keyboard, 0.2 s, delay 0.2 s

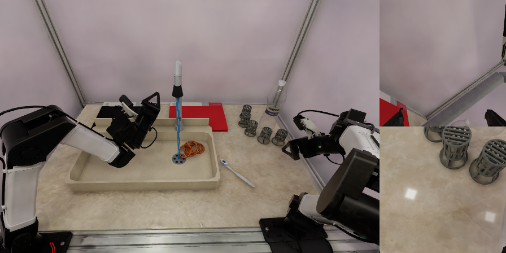R 409 502 465, -22 76 61, 94 0 34, 91. L -126 392 590, 30 -33 89, 35 -83 -43, 77. Camera 638, 2 66 75, 100 -2 0

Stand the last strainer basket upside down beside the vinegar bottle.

-
